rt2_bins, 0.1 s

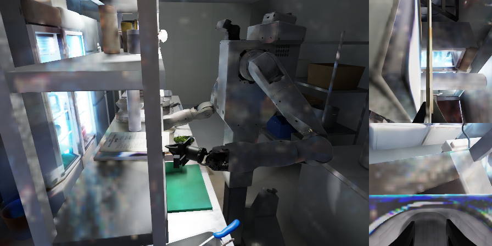R 689 -466 137, 55 -62 -55, -45 -78 43, 31. L 460 392 439, 86 -51 3, -2 2 100, 5. Camera 472 1241 856, -9 -94 -34, -100 10 0

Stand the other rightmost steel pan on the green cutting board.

0 124 134 133 123 128 128 56 128 129 127 128 128 129 255
